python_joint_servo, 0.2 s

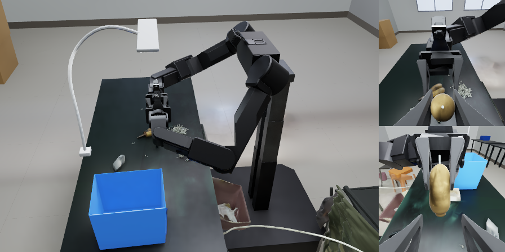R joints -48 27 58 -82 -56 47 16, 431 38 216, 0 98 -21, 100 0 0, 54. L joints 39 -31 -32 81 72 -65 -43, 428 75 258, -1 -98 -20, -100 2 0, 28. Camera 432 1384 1056, -9 -82 -56, -99 11 0
right.servo_j([-0.843, 0.466, 1.017, -1.423, -0.973, 0.814, 0.282])
right.gripper.move(0.054)
left.servo_j([0.682, -0.544, -0.561, 1.416, 1.264, -1.142, -0.745])
left.gripper.move(0.028)

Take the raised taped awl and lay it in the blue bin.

right.servo_j([-0.845, 0.511, 1.010, -1.442, -0.995, 0.822, 0.292])
right.gripper.move(0.055)
left.servo_j([0.681, -0.623, -0.553, 1.441, 1.307, -1.077, -0.779])
left.gripper.move(0.000)
